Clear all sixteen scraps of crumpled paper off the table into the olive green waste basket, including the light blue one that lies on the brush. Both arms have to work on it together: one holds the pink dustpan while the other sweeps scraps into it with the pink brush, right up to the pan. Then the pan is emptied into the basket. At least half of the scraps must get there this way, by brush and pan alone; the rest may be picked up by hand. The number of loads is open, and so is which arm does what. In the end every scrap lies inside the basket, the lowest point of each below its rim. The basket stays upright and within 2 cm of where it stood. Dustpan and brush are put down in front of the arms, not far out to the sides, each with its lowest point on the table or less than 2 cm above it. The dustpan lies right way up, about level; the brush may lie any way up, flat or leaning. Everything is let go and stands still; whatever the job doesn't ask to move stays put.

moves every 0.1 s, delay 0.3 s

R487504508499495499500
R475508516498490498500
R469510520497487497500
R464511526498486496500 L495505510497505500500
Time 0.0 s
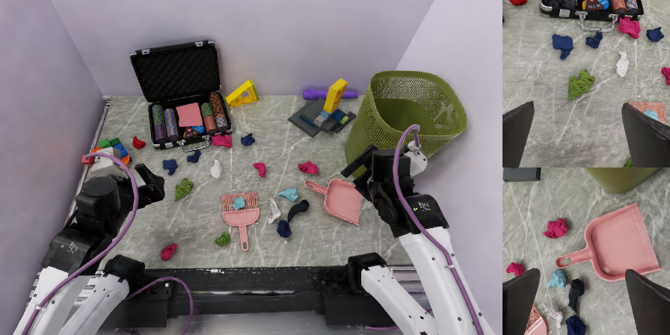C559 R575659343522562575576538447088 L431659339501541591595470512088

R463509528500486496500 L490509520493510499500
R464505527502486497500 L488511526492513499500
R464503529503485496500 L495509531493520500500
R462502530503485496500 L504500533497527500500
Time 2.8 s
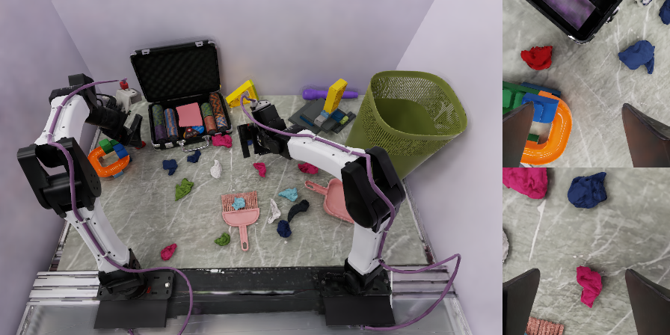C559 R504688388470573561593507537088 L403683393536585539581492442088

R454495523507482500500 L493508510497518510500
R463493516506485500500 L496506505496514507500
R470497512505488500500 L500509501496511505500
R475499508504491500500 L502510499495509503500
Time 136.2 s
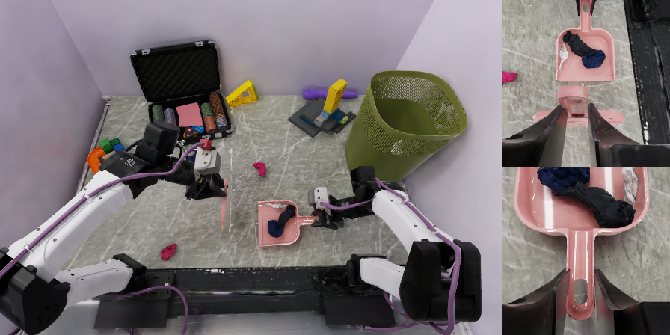C559 R548694327424565504499493600026 L487654331591541498498500400022

R507459503496510508490
R513453509496514508490
R510458510498512507490
R508459508497512507490
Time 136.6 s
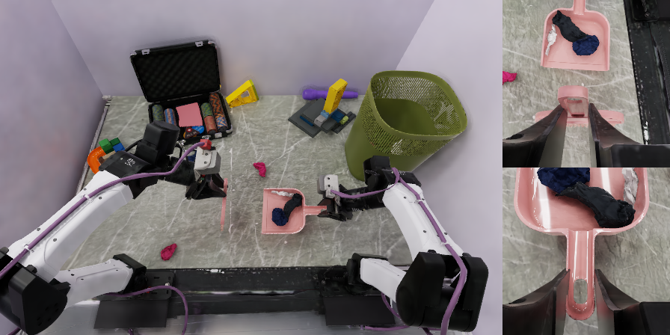C559 R551682329423563509507494600026 L487654331591541498498500400022

R507459507496513508490
R510452511497516508490
R508458511497514508490
R506459510497514508490 L508501510500498500490
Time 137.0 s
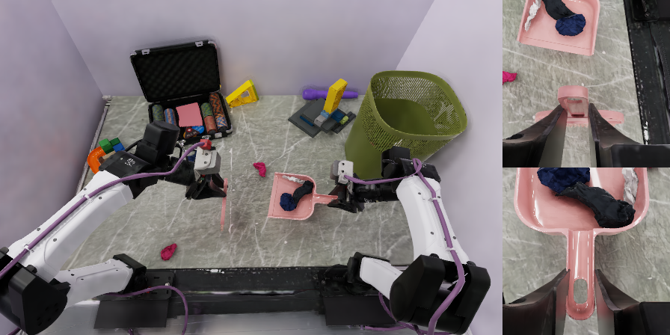C559 R556673333424563518517492598026 L487654331591541498498500400022

R506459510496514509490 L515501519500497500490
R509453514496517509490 L522502529500495500490
R508459513497515508490 L520506529499495501490
R506459513497515508490 L521509530499494502490
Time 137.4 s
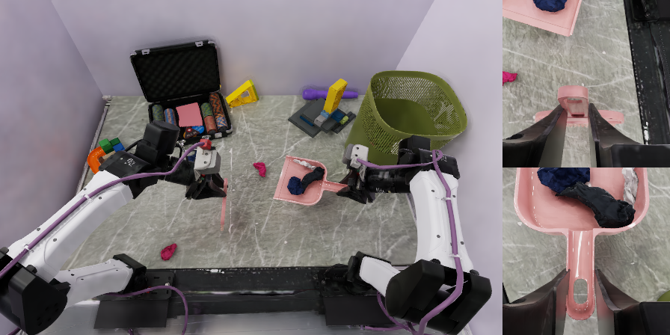C559 R560661337427561529531492595026 L488653332592540499498501400022

R506459513497515509490 L522508532500493502490
R508453517497517508490 L525506537501492502490
R507461515498514507490 L522507532501493502490
R507461515498515507490 L521508533500492502490
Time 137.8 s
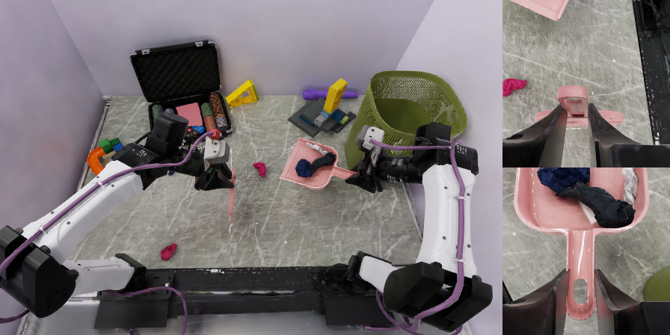C559 R564651341430560538543493590026 L492653338592540500500500400022

R508462516498517507490 L522508533500492502490
R511455520498519506490 L526507537500492501490
R510463518499516505490 L522508532500493501490
R514464521499518504490 L523510534500492501490
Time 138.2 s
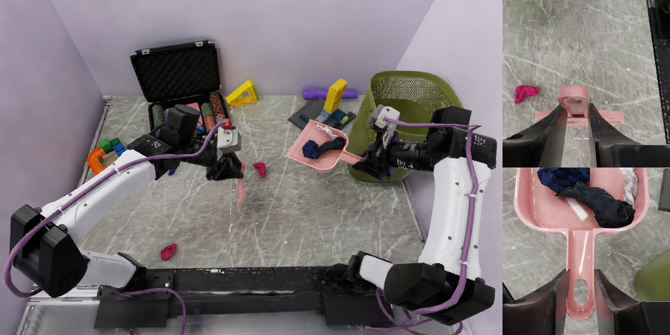C559 R566639345433557547556496583026 L499654347592540504504500400022

R517465523499520504490 L525509537500491502490
R519463524500521503490 L528507538501491501490
R522463525501523502490 L530508542501491501490
R523468524501524502490 L530511542500490502490
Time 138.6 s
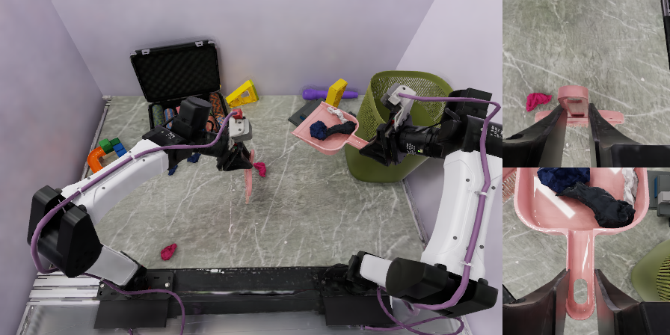C559 R568630349438556555566499575026 L504655355591540506507500400022

R523472523501523502490 L528509540500491502490
R526475524501523502490 L529509541500490501490
R528477524501524502490 L529511541500490501490
R527480523502523501490 L527510539500490501490
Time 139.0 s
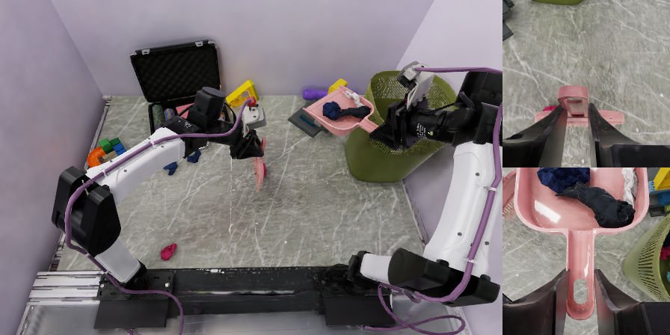C559 R572621354448556564579502562026 L512655365591540511512500401022

R530483522502524501490 L529511541500490501490
R533485522503525501490 L530512541500490502490
R533485522504524501490 L528512538500491501490
R537489525504526501490 L520524530499493502490
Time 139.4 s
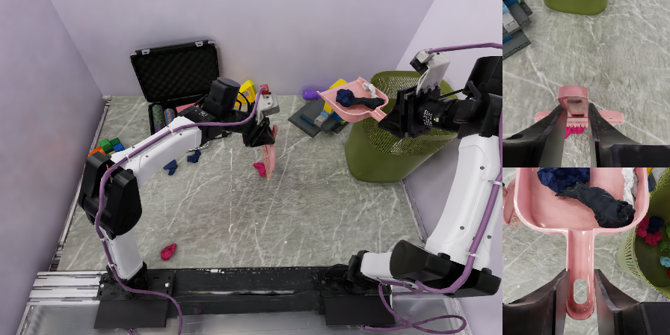C559 R577618358459558570588506546026 L519656376590540516517500401022

R542492526504529501490 L512537521498495503490
R548496529504531501490 L504545514498497503490
R551501531503533502490 L501546512499499502490
R553506534502534502490 L492545508500500501490
